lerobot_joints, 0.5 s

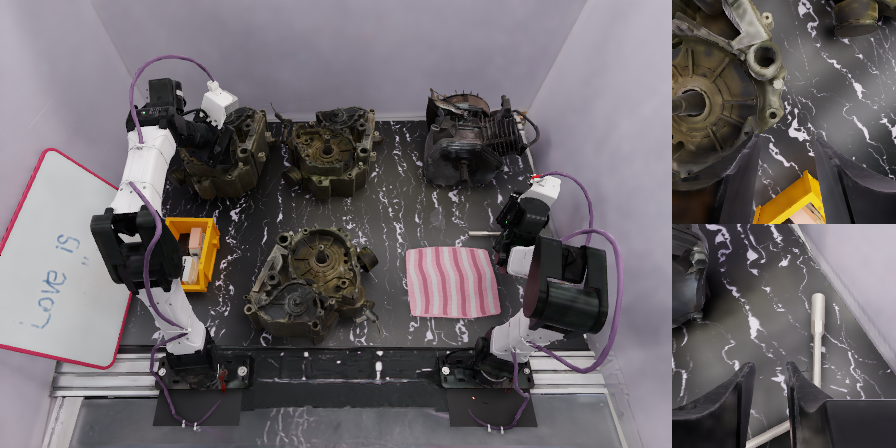R joints -15 89 26 44 7 6, 381 -432 80, 87 -38 -32, -41 -91 -4, 24. L joints 5 108 104 -54 28 37, 453 288 200, 52 -42 -74, -63 -77 0, 40. Camera -183 18 949, 51 0 -86, 0 -100 0
{"right_j1.pos": -15.3, "right_j2.pos": 89.5, "right_j3.pos": 25.6, "right_j4.pos": 44.4, "right_j5.pos": 7.4, "right_j6.pos": 6.1, "right_grip.pos": 28, "left_j1.pos": 5.2, "left_j2.pos": 107.7, "left_j3.pos": 104.5, "left_j4.pos": -54.4, "left_j5.pos": 27.7, "left_j6.pos": 37.3, "left_grip.pos": 47}

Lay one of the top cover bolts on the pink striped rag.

{"right_j1.pos": -7.3, "right_j2.pos": 85.6, "right_j3.pos": 39.0, "right_j4.pos": 30.1, "right_j5.pos": -1.7, "right_j6.pos": 10.7, "right_grip.pos": 28, "left_j1.pos": 5.2, "left_j2.pos": 107.7, "left_j3.pos": 104.5, "left_j4.pos": -54.4, "left_j5.pos": 27.7, "left_j6.pos": 37.3, "left_grip.pos": 47}
